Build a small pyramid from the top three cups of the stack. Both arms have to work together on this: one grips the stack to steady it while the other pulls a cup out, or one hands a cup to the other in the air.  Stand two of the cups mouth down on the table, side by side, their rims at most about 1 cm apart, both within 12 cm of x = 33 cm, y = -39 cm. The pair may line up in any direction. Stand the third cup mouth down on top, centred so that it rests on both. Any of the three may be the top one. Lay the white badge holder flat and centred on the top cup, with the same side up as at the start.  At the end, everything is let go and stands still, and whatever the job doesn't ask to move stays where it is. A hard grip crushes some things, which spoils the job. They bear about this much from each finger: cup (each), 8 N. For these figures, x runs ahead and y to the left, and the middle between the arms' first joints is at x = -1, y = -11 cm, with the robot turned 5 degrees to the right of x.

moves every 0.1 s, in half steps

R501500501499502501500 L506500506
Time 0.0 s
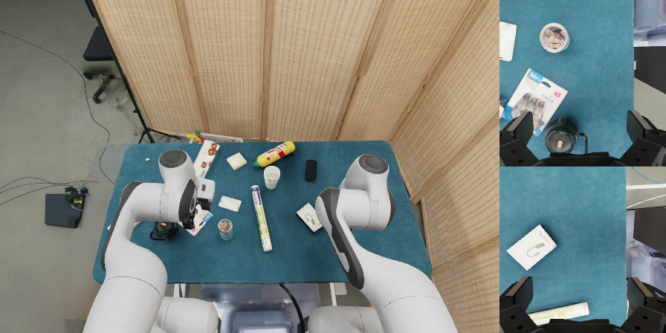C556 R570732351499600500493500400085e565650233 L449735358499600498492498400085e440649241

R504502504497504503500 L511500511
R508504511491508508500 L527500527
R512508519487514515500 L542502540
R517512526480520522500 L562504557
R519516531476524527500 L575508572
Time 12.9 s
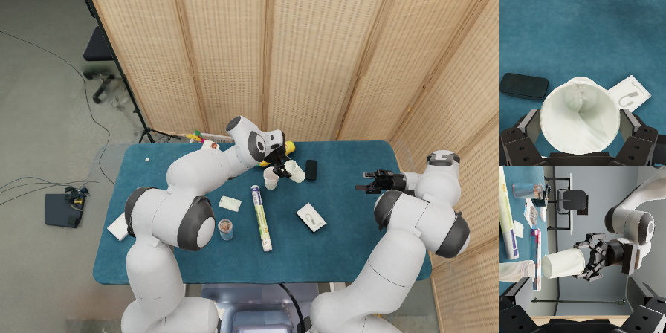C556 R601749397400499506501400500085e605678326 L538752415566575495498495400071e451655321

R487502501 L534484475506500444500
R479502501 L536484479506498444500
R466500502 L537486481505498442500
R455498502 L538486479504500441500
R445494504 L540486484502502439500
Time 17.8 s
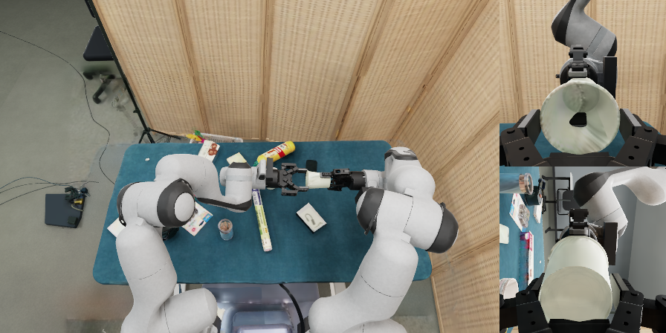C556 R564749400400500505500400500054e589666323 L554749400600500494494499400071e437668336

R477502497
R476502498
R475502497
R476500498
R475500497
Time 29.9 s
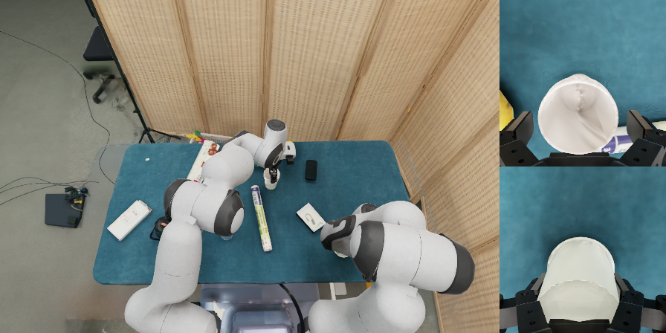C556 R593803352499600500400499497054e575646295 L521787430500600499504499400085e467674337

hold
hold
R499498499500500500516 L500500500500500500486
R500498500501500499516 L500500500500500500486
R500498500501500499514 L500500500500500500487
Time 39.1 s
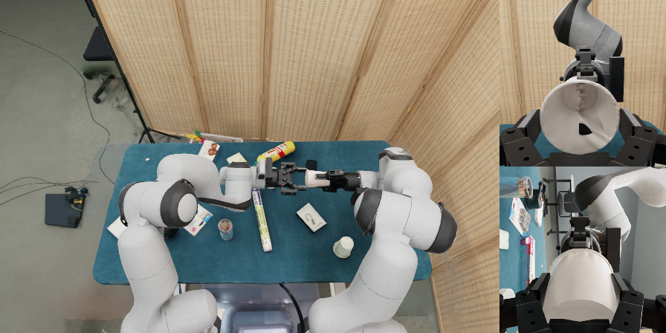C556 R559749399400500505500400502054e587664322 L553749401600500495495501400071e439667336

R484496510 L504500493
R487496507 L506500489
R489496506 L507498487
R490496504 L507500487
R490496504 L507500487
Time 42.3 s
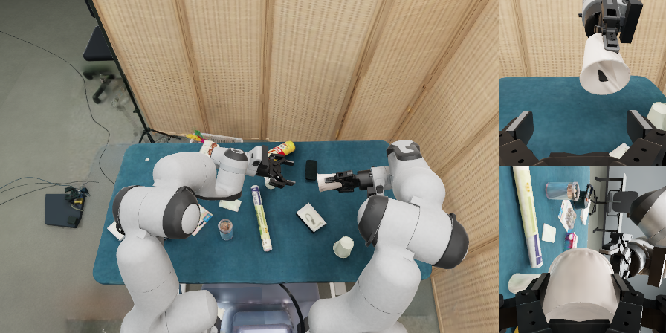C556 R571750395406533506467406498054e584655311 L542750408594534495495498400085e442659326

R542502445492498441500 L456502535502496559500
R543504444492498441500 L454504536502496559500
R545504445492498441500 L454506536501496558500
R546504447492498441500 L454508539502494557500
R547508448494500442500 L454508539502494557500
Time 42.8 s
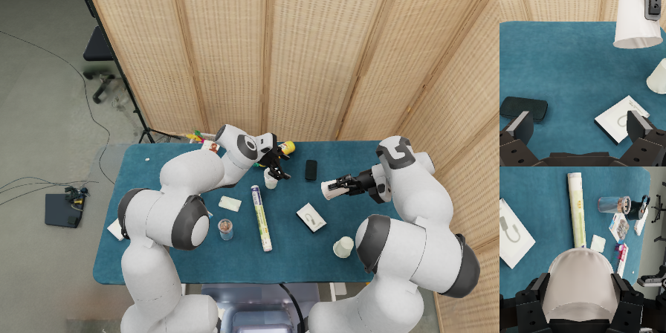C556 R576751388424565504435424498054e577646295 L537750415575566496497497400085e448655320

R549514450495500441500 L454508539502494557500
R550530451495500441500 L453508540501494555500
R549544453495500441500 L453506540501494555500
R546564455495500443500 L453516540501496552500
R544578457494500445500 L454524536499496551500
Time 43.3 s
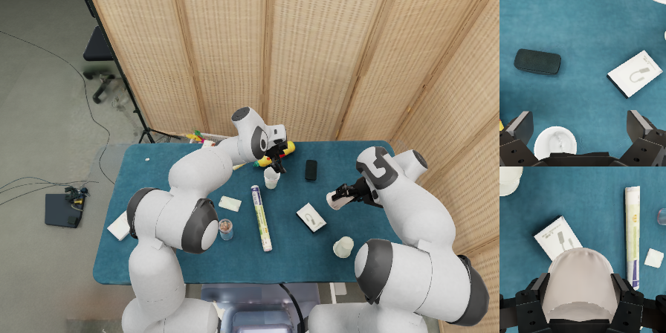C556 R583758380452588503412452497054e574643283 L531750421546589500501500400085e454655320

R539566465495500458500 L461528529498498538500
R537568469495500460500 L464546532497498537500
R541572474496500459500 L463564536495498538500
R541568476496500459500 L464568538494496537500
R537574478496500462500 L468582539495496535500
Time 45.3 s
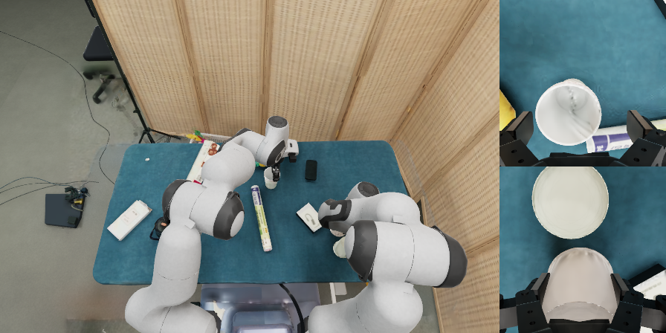C556 R591796369498600501400498497054e572646297 L524781428502600499503499400085e467671334

R515528513 L479534518
R517524514 L479530518
R515518516 L480526517
R515514516 L480522517
R515512516 L480520517
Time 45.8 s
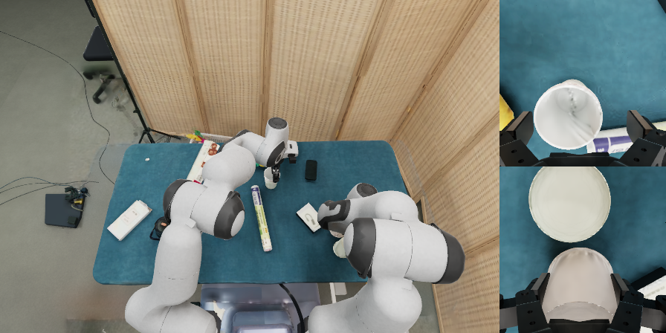C556 R591798369498600501400498496054e573647299 L524782428502600499503499400085e467672334

R515512516 L480520517
R515512516 L479520518
R514510514 L481518515
R513508510 L489514511
R511504503 L494506506
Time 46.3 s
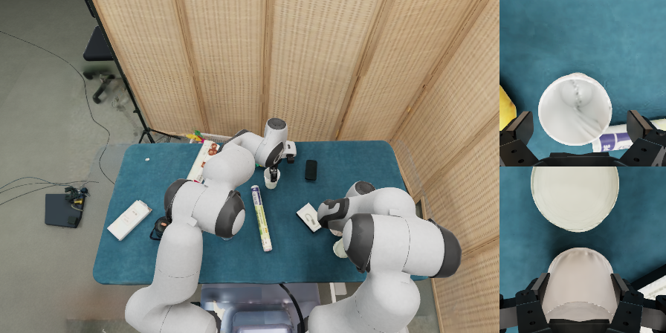C556 R592800371500600500400500496054e573648302 L521785430500600500503500400085e468673336

R508500500
R506496497 L500496500
R501494496 L499494499
R499494496 L500496497
R499494496 L499498496
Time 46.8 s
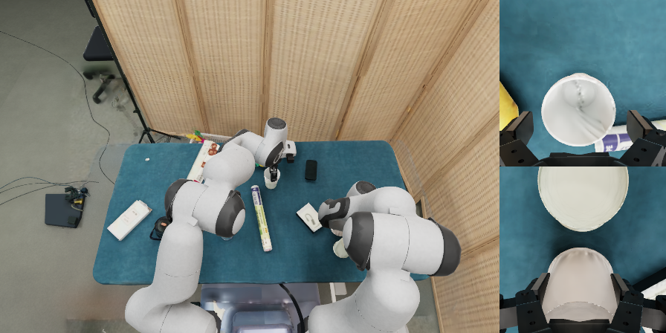C556 R593800371500600500400500497054e573649303 L521785431500600500504500400085e468674336

R499494496 L500498494
R499494496 L500498494
R499494496 L500498494
R499494496 L499498496
R499494496 L499498496
R499496496 L497498494
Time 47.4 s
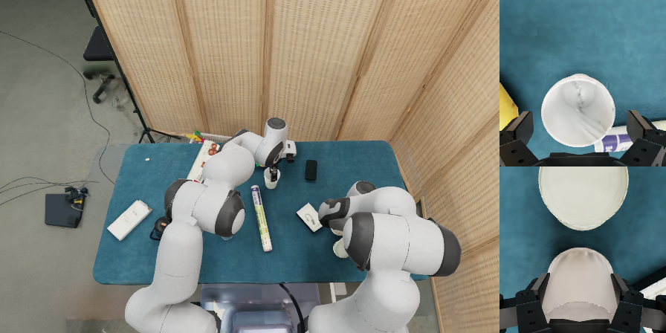C556 R593800371500600500400500497054e573649302 L522785431500600500504500400085e467674336

R497496494 L497498494
R497498494 L497498494
R497500494 L496498496
R499500496 L496498496
L496498496
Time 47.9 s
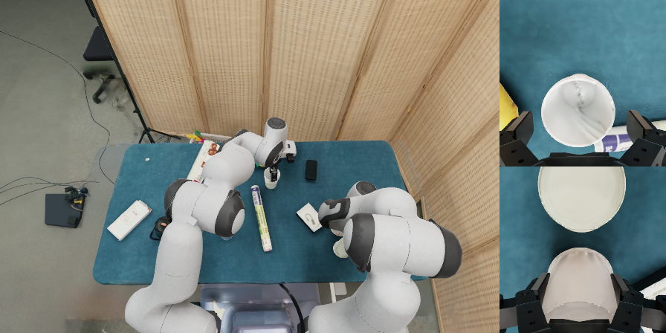C556 R593799371500600500400500497054e573648302 L522785431500600500504500400085e467674336

L497498494
L499498496
L499498496
L499496499
L499496499
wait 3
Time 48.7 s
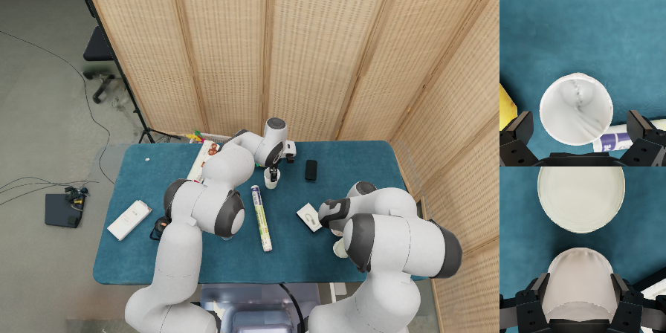C556 R593799370500600500400500497054e573648302 L521785430500600500503500400085e467673336

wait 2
R500506497 L501506501
R501512496 L500512503
R500514494 L501514504
R500520492 L503518506
R502524490 L503522509
R502526493 L504524510
R503524497 L504522513
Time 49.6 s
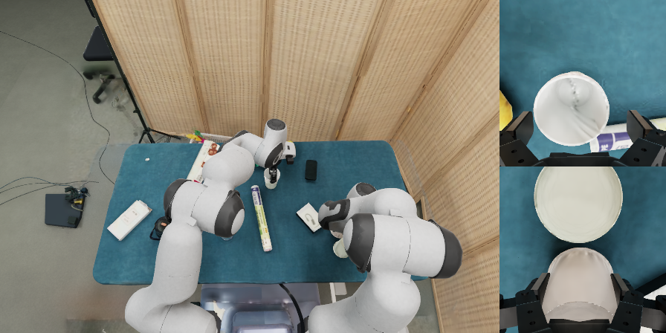C556 R592800369499600499400499497054e573648302 L521786429500600499503499400085e467673336

R504522501 L505520514
R504520504 L507518516
R504520504 L507518516
R503518503 L507518516
R501514501 L507516516
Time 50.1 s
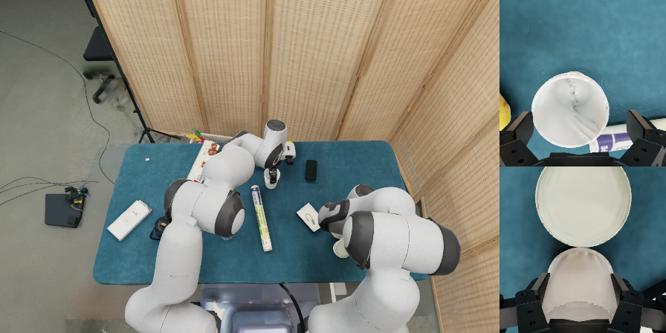C556 R593803368500600500400500497054e573649303 L521787429500600499503499400085e467674336

R497508503 L507512516
R496500504 L505506514
R494496506 L504500513
R497494506 L504498507
R499494504
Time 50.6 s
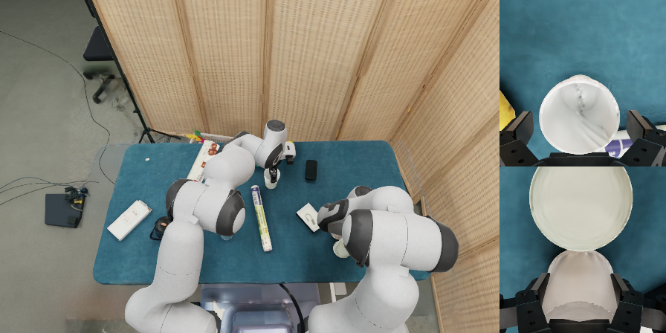C556 R593804368500600500400500497054e574650305 L522789431500600500504500400085e468675337

R501494504
R501494504
R501496501 L499498496
L499500496
L499498496
R497498497 L499498496
R497498497 L499498496
R497498497 L499500496
L497498497
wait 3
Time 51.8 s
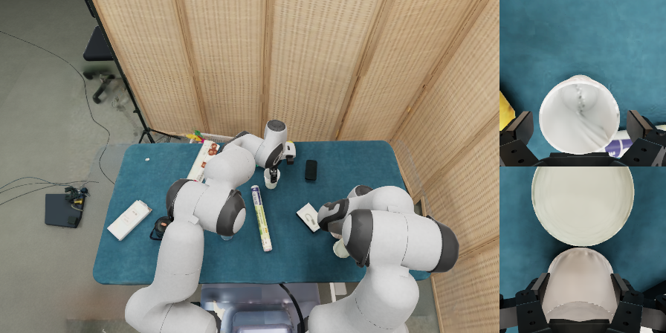C556 R593803369500600500400500497054e574650305 L522789431500600500503500400085e468676337

hold
hold
R500498500500500500516 L500498497500500500486
R500498500500500500516 L500498497500500500486
R500500500500500500514 L500498497500500500487
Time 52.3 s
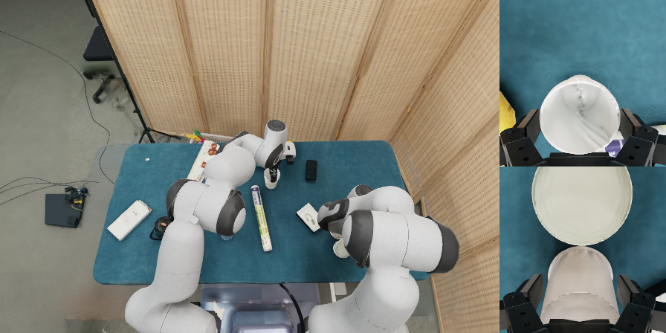C556 R593803369500600500400500497069e574650304 L522789431500600500503500400071e468676337

hold
R500494497
R500486497
R501464499 L499498499
R501446499 L499496499
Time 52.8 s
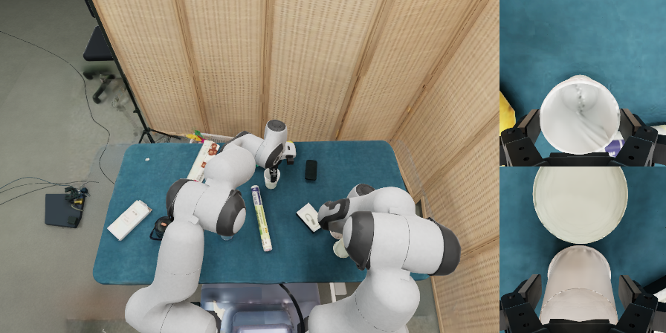C556 R592801369499600500400499497070e573649302 L522789431500600500503500400071e468675337

R501422499 L499484499
R504406499 L499472499
R507414496 L499468499
R506402497500502500500 L500444500
R503392500501504504500 L501426499
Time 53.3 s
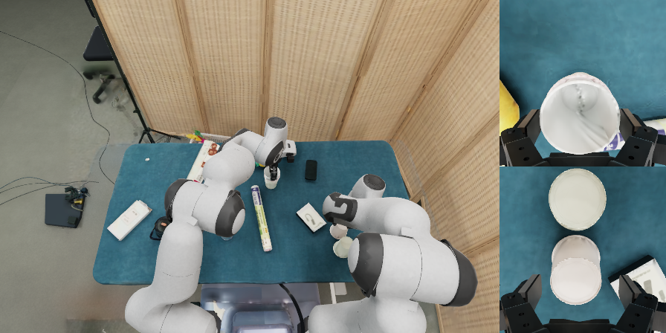C556 R592785370496600500400496496070e572644287 L521783431499600500503500400071e467673335

R501380510501504513500 L501400499
R500370520501504521500 L504380499
R497372534502504534500 L509374494499500493500
R494378542502502542500 L514376492499500487500
R495402549501502547515 L524398482497502475500
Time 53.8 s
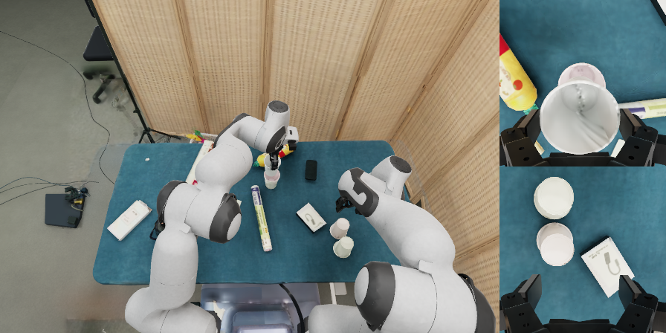C556 R589760373476597501403476498071e572642273 L521761431500600501504501400071e465666330

R495424555501502550515 L530418476496504467500
R495456558498502549513 L533448468496504456500
R498482561497502551500 L532470461495504449500
R501508564495502549500 L533490457498504443500
R505526565492500549500 L533500454499504442500
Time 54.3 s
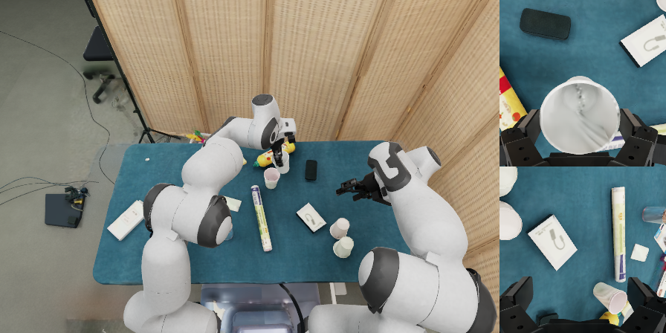C556 R584746381442581505418442497085e575643280 L529751427528596498503497400071e459660325

R508534565491500548500 L532502452502504442500
R511534565491500548500 L532502452502502442500
R512532564494502548500 L530498454504502443500
R512530561494502548500 L529496455505500445500
R513530554492502549500 L529494458503500446500
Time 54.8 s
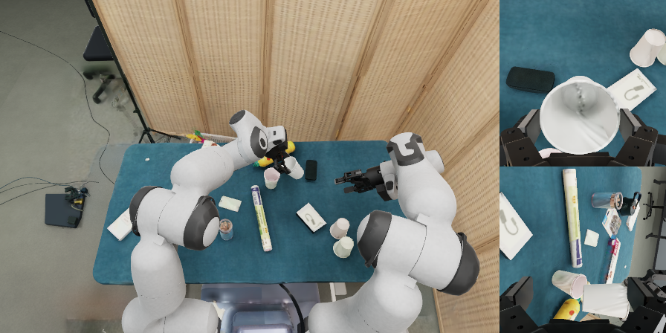C556 R580746391417556506444417497085e580649300 L537751418562579496498496400071e453656322

R512530550492500549500 L527494459503500446500
R514532543492500549500 L527494462503498446500
R512534536492500549500 L526496464503498446500
R512536527492500549500 L526496464503498446500
R512536519492500549500 L527496465502500445500
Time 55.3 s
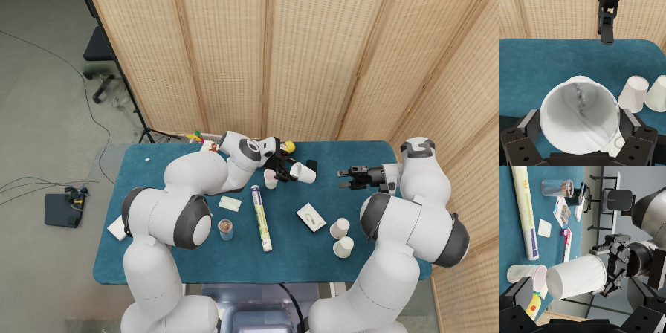C556 R580745397403523507477403497085e588659315 L544750410585553495496497400071e449656322

R513534510491498542500 L530498468501500443500
R513534507491498537500 L531500475501498443500
R510534504491498523500 L523504489501498458500
R508532503491496514500 L521504493500496460500
R506530503491496508500 L521500496502496462500
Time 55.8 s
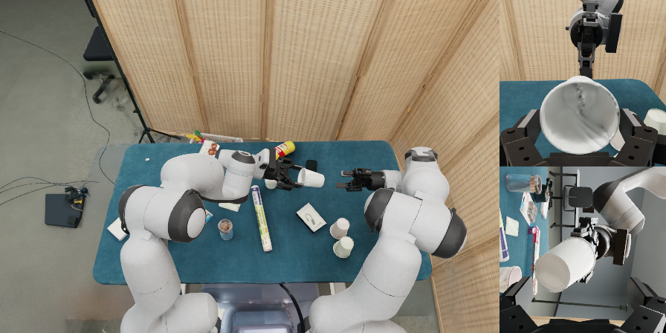C556 R580746398400502507497400496085e594667322 L549750403596528493493498400071e445658326

R506526503491496508500 L521498496502496462500
R507528502491498506500 L514500500500496472500
R508532500490498501500 L511502503500496475500
R507534499490498501500 L510498504500494475500
R507534499489498500500 L510496504500494472500
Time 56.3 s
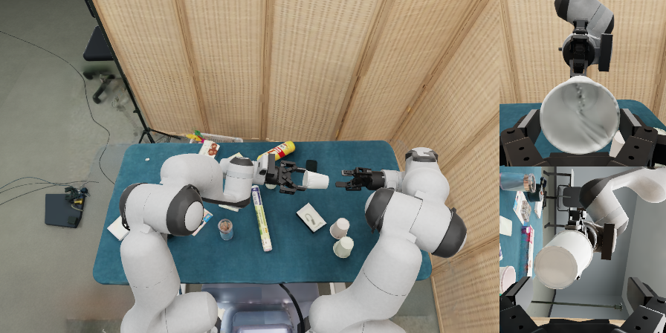C556 R580745399400499507500400496085e595668323 L553749400599513491491499400071e443662330

R506534500489498500500 L508498506500494475500
R506532500492496500500 L507502507500494477500
R504524499492496500500 L507502507500492477500
R503512500493496498500 L504500510500492483500
L503498511500492486500
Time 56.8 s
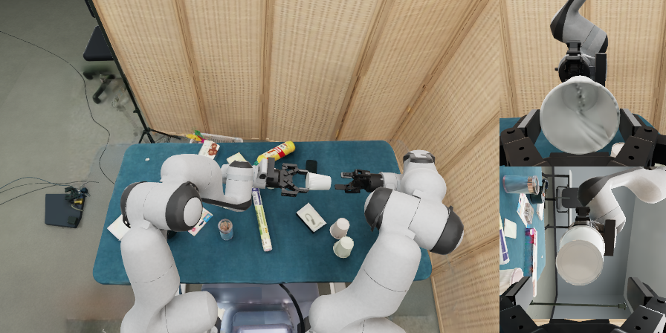C556 R581750399400499507501400499085e596671325 L554749398599504491491499400071e442665333

R501494496 L500498514500492489500
R500492494 L498496516502492490500
R500496492 L497498517500492492500
R497498491 L497498517500492492500
R497498491 L497500514502494493500
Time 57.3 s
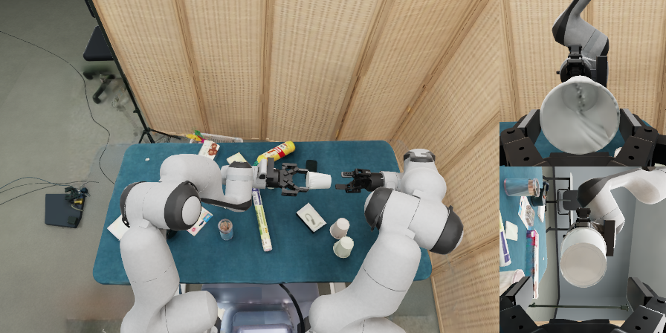C556 R581750399400499505501400501085e596671325 L554749399600501493493500400071e441665334

R497496494 L498504510501496496500
R497496494 L500504506
R497496497 L503502503
R497498497 L504498501
R497500497 L504498501
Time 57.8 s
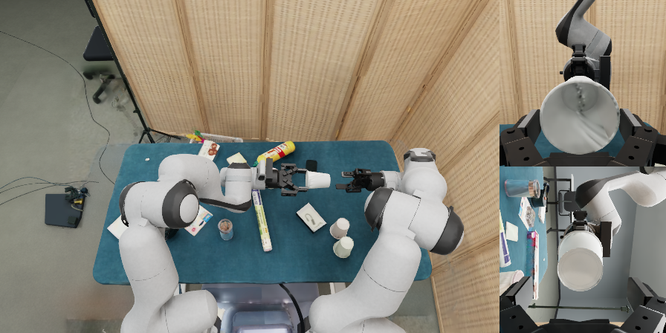C556 R581749399400500505500400500085e596671325 L554749400600499494494500400071e440667335

R497502497 L503498503
R497502497 L501500504
hold
hold
hold
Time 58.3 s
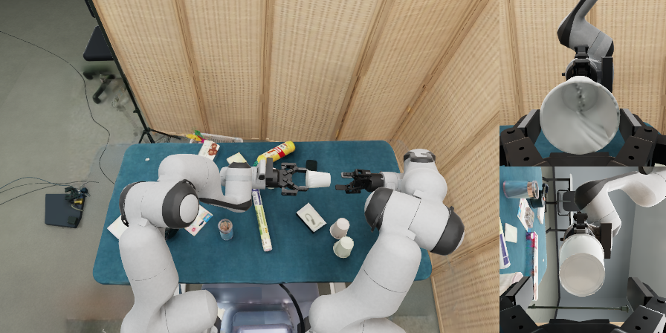C556 R581749398400499505501400501085e596670324 L554749400600499494494500400071e440667335

R501502504
R501502504
R500502503
hold
hold
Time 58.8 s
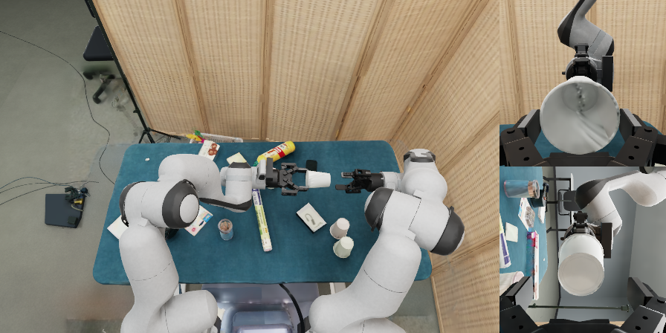C556 R581749398400500505500400501085e596670324 L554749400600500494494500400071e440667335

hold
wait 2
R496500501
R490500501
R475500503
R462500504
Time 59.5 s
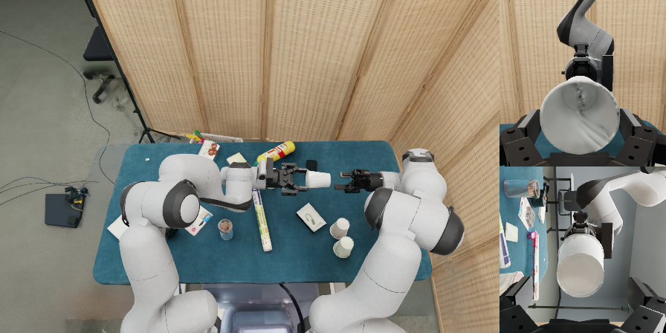C556 R580749398400500505500400501085e595670324 L554749400600500494494500400071e440667335

R441498505
R426496508
R419496509501502501469
R422494509501504501469
R443496508501506501472
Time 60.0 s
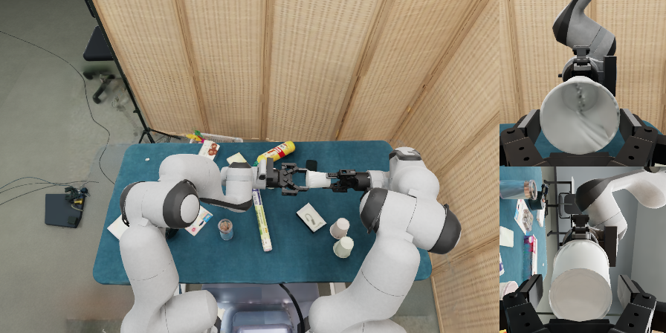C556 R567749399400501503500400501061e591667323 L554749400600500494494500400071e440667335

R457496508501506501486
R467496509503506503500
R479496510503506503500
R480496511503506503500
R483498511503506503500
